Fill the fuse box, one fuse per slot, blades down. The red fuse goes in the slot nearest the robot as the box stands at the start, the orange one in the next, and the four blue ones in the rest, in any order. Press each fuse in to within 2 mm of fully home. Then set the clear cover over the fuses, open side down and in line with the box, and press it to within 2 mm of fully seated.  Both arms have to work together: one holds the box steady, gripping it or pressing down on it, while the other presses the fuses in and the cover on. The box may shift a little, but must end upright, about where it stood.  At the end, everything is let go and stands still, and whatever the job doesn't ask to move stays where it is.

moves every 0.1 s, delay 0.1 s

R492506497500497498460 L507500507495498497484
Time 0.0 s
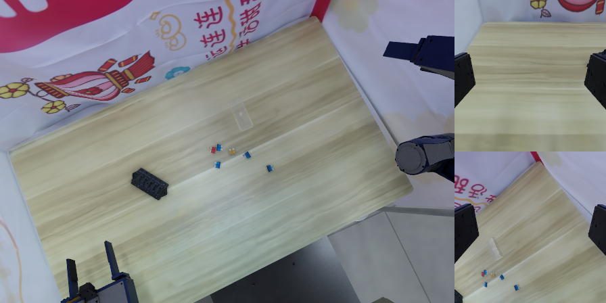C580 R588634315477582553593535487087e594640269 L422690220461538584591500542087e481674092

R483511495500493496460 L513500514490497495484
R467522490499486493467 L525496529483494490493
R454531485498480490480 L536496539476492486500
R449535482498477489492e481520465 L546492549478502475500e499512655
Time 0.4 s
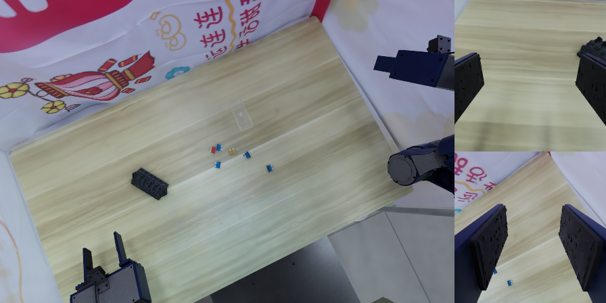C580 R579641312477584549596527499037e591645264 L430693227462558572588498547072e483681113

R448536482499477490500e483518465 L552488554483511466500e484489645
R447536482498477491500 L549486551493520461500e475476607
R447537482498476491500 L541488543501524459500
R447537482499476492500 L529492530501519468500
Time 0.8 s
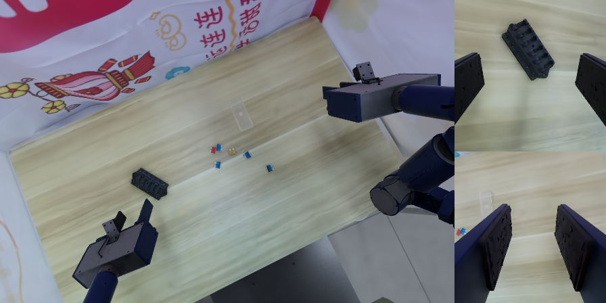C580 R557657306476589538594512531033e586652251 L450691246510579560587464533072e478680162

R447536481499476492500 L520491522502514477500e478484529
R445537480498474492500 L507495510501507490500
R443539480498473493500 L499498503
R444538480498474495500
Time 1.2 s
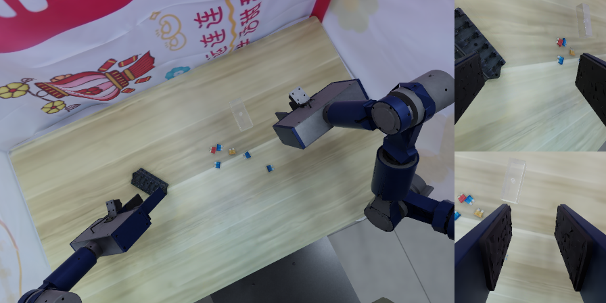C580 R535673298476593527577502563033e584655244 L458689253540572557579441519072e471675173

R446536481498475495500
R468519489499486498500
R490502496500496500500
R498498499
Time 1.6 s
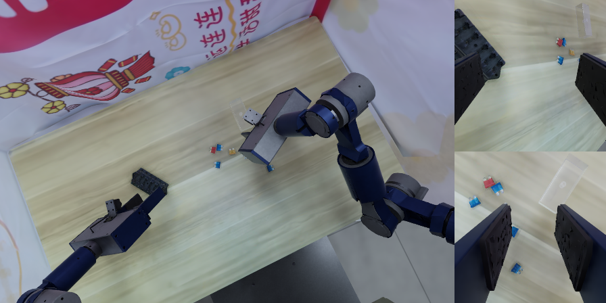C580 R518685292475595518558499582033e581654242 L458689253540572557579441518072e471675173

R498499499
R498499499
R497498499
R498499499
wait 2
R497500499500499500500e500500501
R488502498500496501500e500497503
R478505496501491501500e499494506
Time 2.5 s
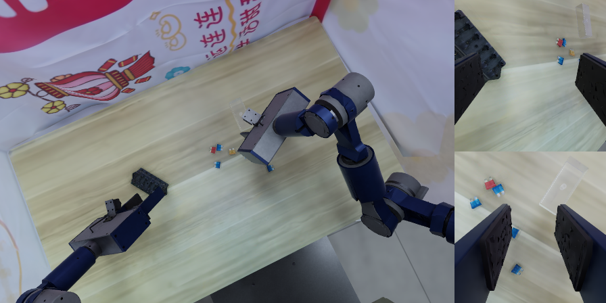C580 R517685292475595518556500583033e581653243 L457688253540572557579442518072e471674173

R470508492502488500500e498491508
R465511489501486500500e497488511
R464515487500486499500e497485513
R467519487500486499500e497483514
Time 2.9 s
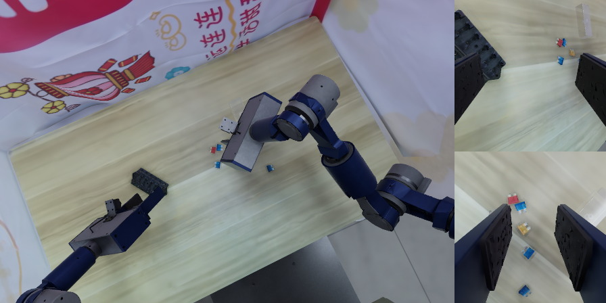C580 R504689288471595514540499592033e580649246 L457688253540572557579442518072e471674173

R472523487500487499500e498484513
R479526490499490498500e498483513
R486527494499492498500e498482512
R492525498499495498500e499483511
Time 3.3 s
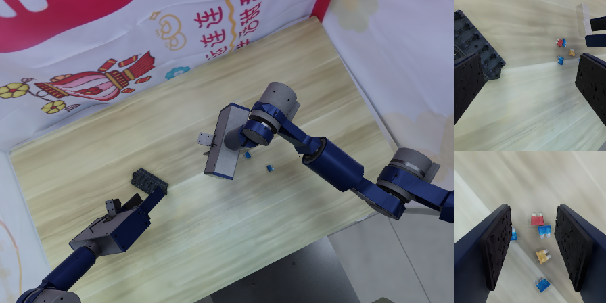C580 R493700283471595508524499597033e580642252 L457688253540572557579442518072e471674173

R497523502499497497500e498484510
R501519505e498486508
R502514505500500499500e500491506
R502508504e499494503
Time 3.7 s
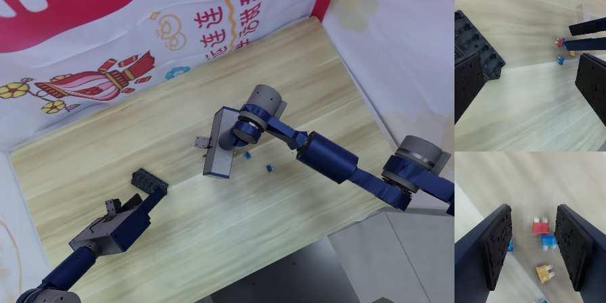C580 R492709283474596506519499598033e579637256 L457688253540572557579442518072e471674173

R501503502e499497501
hold
hold
hold
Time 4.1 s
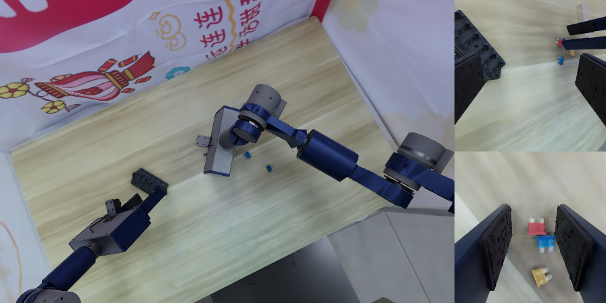C580 R492710284474597506519499598033e580636256 L457688253540572557579442518072e471674173

hold
R500504501
R500509502
R499512502
R498512502
R498508501
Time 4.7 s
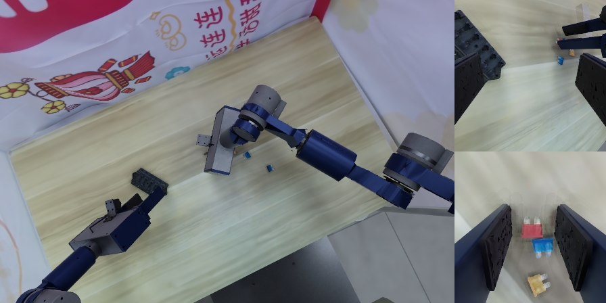C580 R492715286475597506520499598033e579635256 L457688253540572557579442518072e471674173

R498505500
R498502500
hold
hold
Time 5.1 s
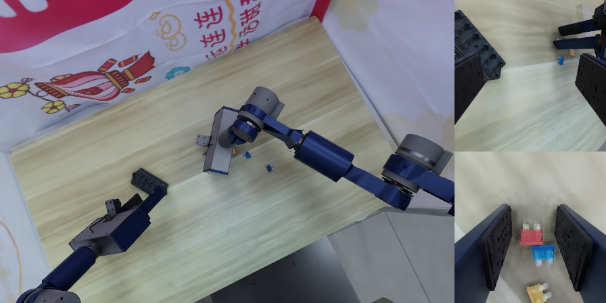C580 R492716286475597506520499598033e578634256 L457688253540572557579442518072e471674173

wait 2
R500502499500499500500
R500504498
R500503499
hold
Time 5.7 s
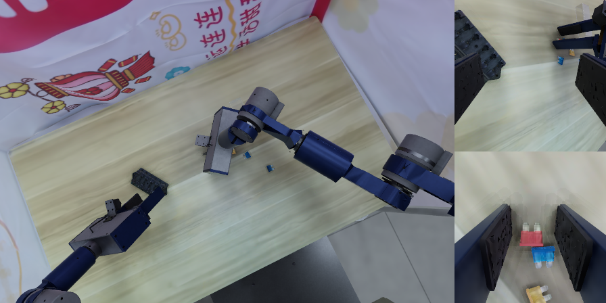C580 R491717286474596506519499598033e578634255 L457688253540572557579442518072e471674173

hold
hold
hold
R500500500499500500480
R500500500500499500480
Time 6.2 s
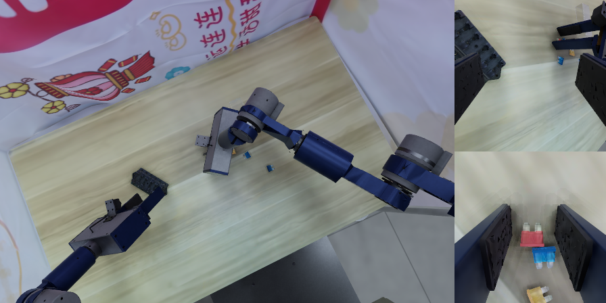C580 R491717286474597506519499598027e578634255 L457688253540572557579442518072e471674173

R500500500500500500492
hold
hold
hold
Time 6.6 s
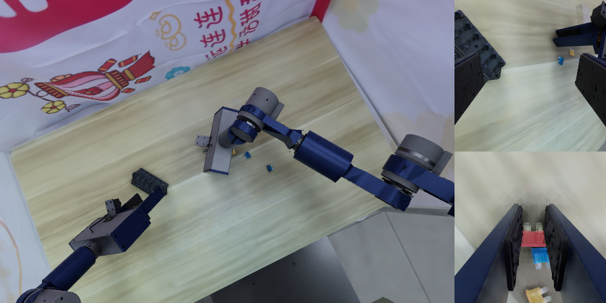C580 R491717286474596506519499598016e578634255 L457688253540572557579442518072e471674173

R500494500500500500506
R500489500
R498482499499504500500
R498477498497508501500
R493479493491522503500
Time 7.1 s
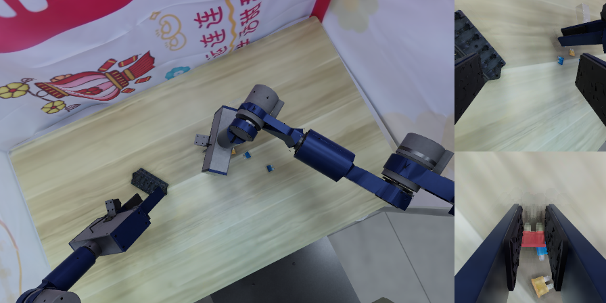C580 R491712285474597505523501597016e578633256 L457688253540572557579442518072e471674173

R490485489486535504500
R488489486483542505500
R487490484481546505500
R487491484479547504500
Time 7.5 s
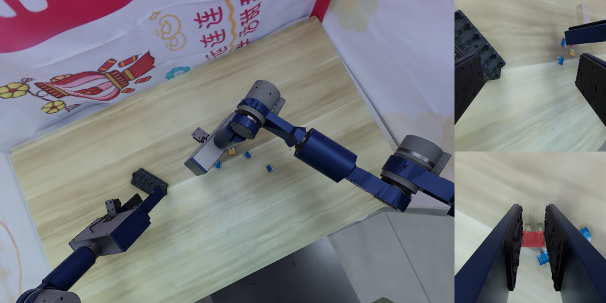C580 R487705280469595500570523568016e577634255 L457688253540572557579442518072e471674173

R486491484478547503500
R486491483476548502500
R486490482474549501500
R486490482474547500500
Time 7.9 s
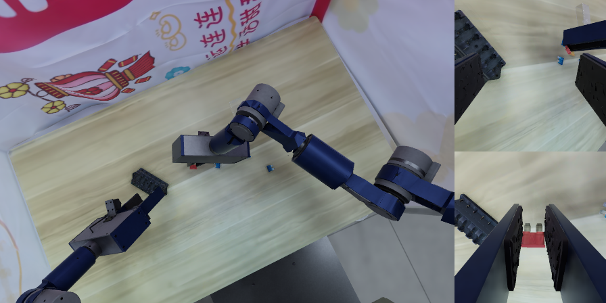C580 R481701273462592492592537492016e575637250 L457688253540572557579442518072e471674173

R486491483475545499500
R486491483474544498500
R486491483473544498500
R486492484473542497500
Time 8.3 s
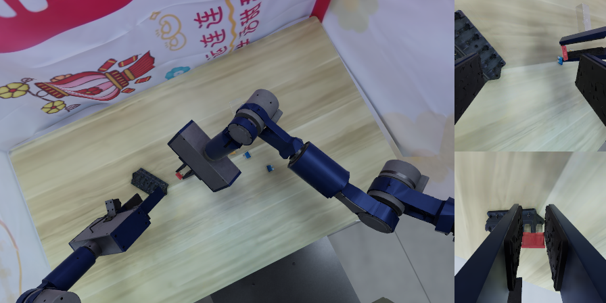C580 R475697266456588485561518423016e572638245 L457688253540572557579442518072e471674173

R487493484473540496500
R486500486480529497500
R485508488487518498500
R488510492494509499500
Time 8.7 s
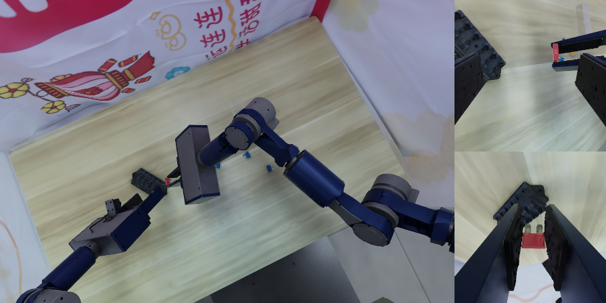C580 R469696260451585480515486402016e569638240 L457688253540572557579442518072e471674173

R492508496
R496505498
hold
L501501501
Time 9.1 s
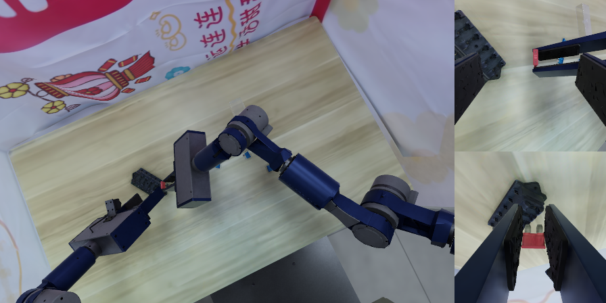C580 R466699259450584480510482402016e568636240 L457688253540572557579442518072e471674173

L502502502
L505505506500500500460
L509508511500500500460
L508507510500500500469
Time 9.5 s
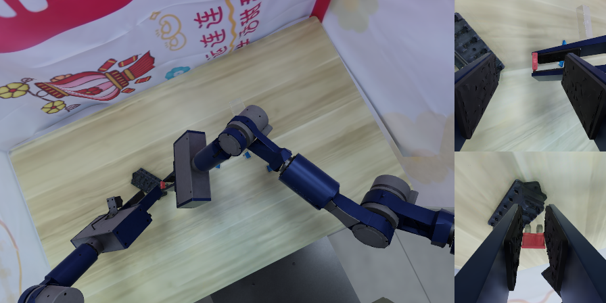C580 R466699259450584480510482402016e568635240 L458690255540572557579442518043e472674173

L506505507500500500482
L503503504500500500492
hold
hold
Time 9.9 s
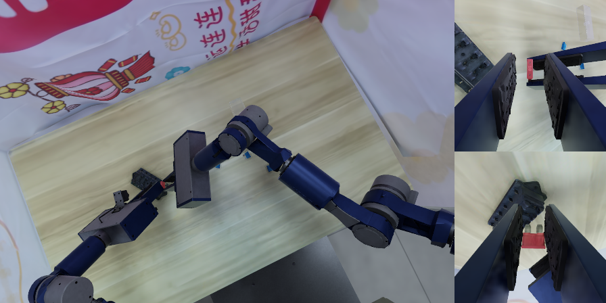C580 R466699259450584480510482402016e568635240 L460691258540572557579442518020e473675173

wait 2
L501502501
L502504503
L504507506
L505508507
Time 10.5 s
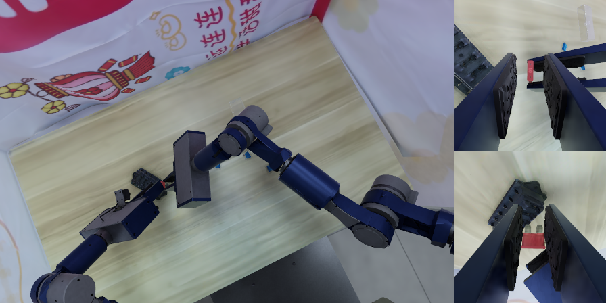C580 R466699259450584480510482402016e568635240 L461693259540572557579442518020e474675173

L505507505
L503506504
L502504502
L501501501
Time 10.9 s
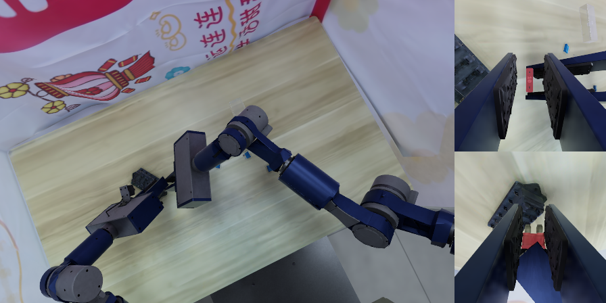C580 R467700259451585480510483402016e568635240 L462695261540572557579442519020e475675172

hold
hold
L500501500499500500500
L501501499
hold
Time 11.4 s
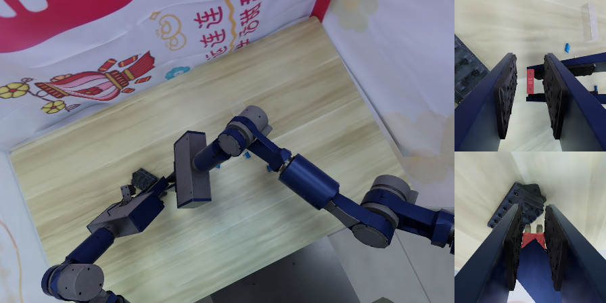C580 R467700259451585480510482402016e568635240 L463696261540572557579442519020e475675172

hold
hold
hold
L500500500499500500481
L500500500500500500481
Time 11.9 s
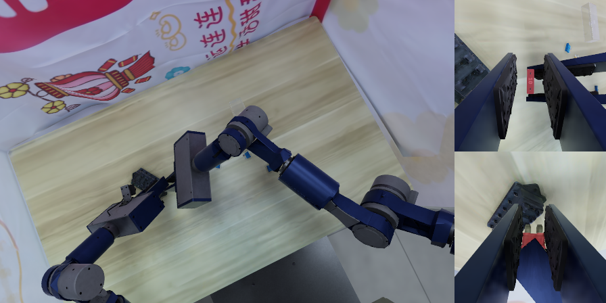C580 R467700259451585480510482402016e568635240 L463696261539573556579442519012e475675172

hold
hold
hold
R500500500500500500514
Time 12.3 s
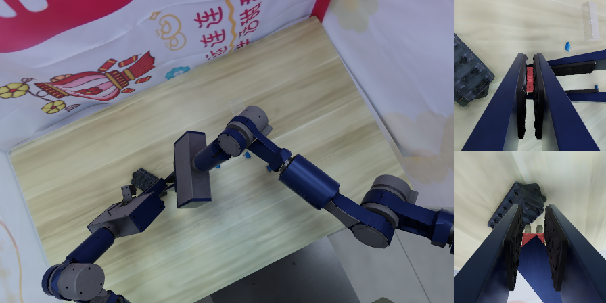C580 R467700259451585480510483402016e568635240 L463696261540573556579442519004e475675172

R500500500500500500512
hold
hold
hold
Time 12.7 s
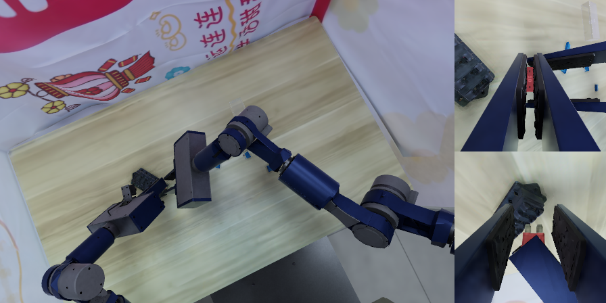C580 R467700259451585480510483402028e568636240 L463696261540573556579442519004e475675172

hold
R506505500
R512510500
R514514497503495503500 L499501500502505504497
R514516495507490506500 L498502499504510509497
R502514489517479513500 L496504496510520518497
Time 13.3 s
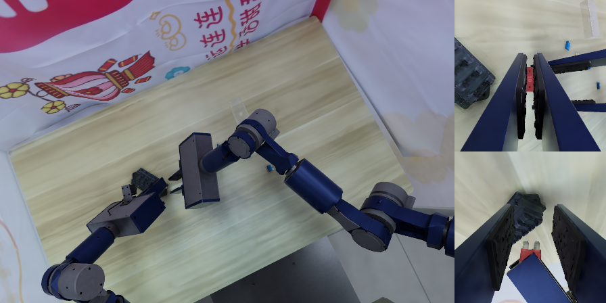C580 R470703258448583481516487402028e572645236 L463696261539573556582445514004e473675171

R490510485526469520500 L494505494514529525497
R486509484528470520472 L493507493514532527497
R486510486528473518472 L493507494514533528497
R483515492518484511494 L495509495511524521497
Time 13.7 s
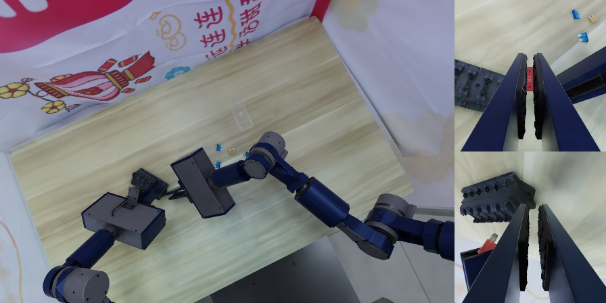C580 R466706252434574485553532421003e580658231 L461698259536575555592480466004e463679165

R481520497506494504500 L497511496507516513497
R488517499 L499509498503508506497
R496512499 L499506500
R501510500 L500504500
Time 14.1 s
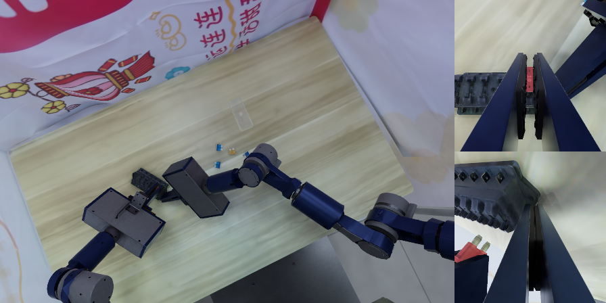C580 R461714251431571486558544431000e580658231 L460702258534576555585500448004e456680160

R502508500
R502504500
hold
hold
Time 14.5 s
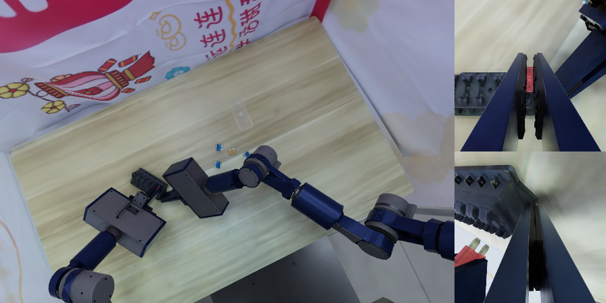C580 R460715251430570486557544431000e580658231 L460702258534576555585499448004e456680159

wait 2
L499503500
L498506499
L497507499
L497507499
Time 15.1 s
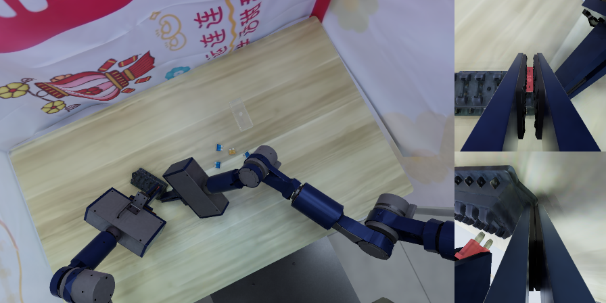C580 R460715251430570486557544431000e580658231 L459704258534576555585500447004e457681158

L498504500
hold
hold
hold
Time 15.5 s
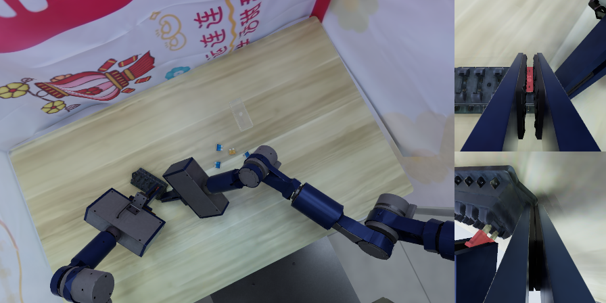C580 R460715251430570486557544431000e580658231 L459705258534576555585499447004e456681158

L500502500
L500503500
L500506500
L500508500
L500508499
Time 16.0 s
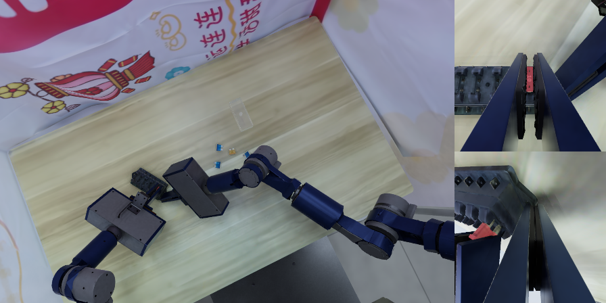C580 R460715251430570486557544431000e580658231 L459707258534576555585500447004e457681157

L500507498
L500505498
L500503498
L500500499
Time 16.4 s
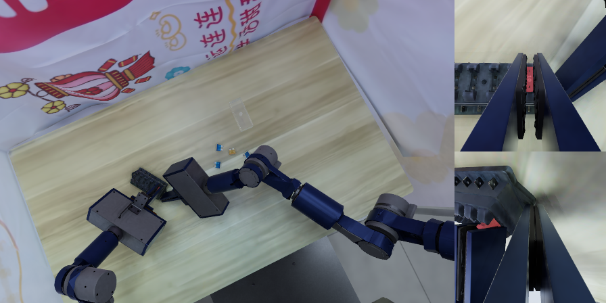C580 R460715251430570486557544431000e580658231 L459708258535576556585500448004e457681156

L500499499
hold
hold
hold
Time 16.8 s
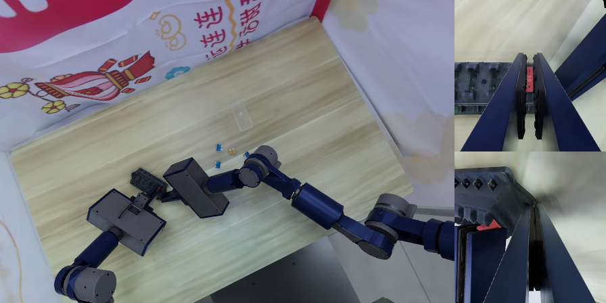C580 R460715251430570486557544431000e580658231 L459708258535576555585500447004e457681156

hold
R499496499
R499493499
R506486504 L500500500500500500514
R512479509 L500500501500500500506
R527478521505497497500 L499496503
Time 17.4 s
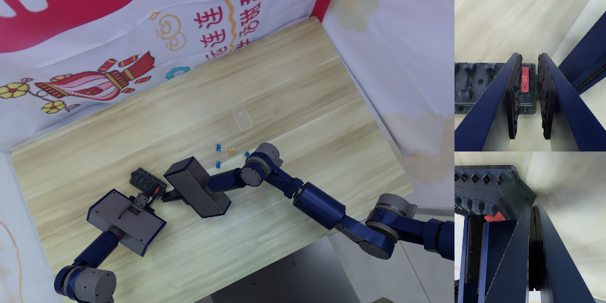C580 R463712252430570486558544431000e581659232 L459709257535576555585500447012e457681156

R538478530509493493500 L499492504
R546484536518484485526 L500487502
R551489539526476479526 L500484501
R550492539525472476511 L500482501
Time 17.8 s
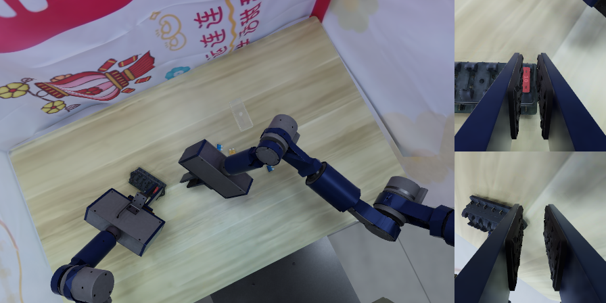C580 R480705264445583490576544452021e584657241 L458706257534577554585499448010e456681158

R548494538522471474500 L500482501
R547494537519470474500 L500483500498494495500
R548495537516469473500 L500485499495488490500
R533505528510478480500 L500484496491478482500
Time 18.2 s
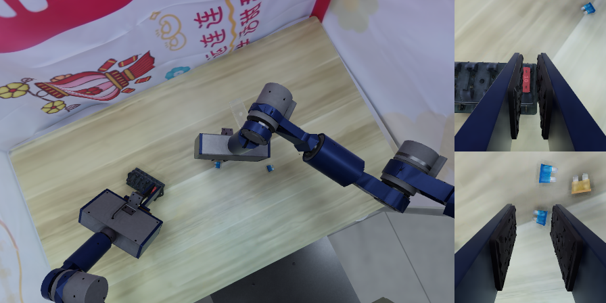C580 R501703280483599503599517504026e581641255 L459699257535576554588493453010e457679162

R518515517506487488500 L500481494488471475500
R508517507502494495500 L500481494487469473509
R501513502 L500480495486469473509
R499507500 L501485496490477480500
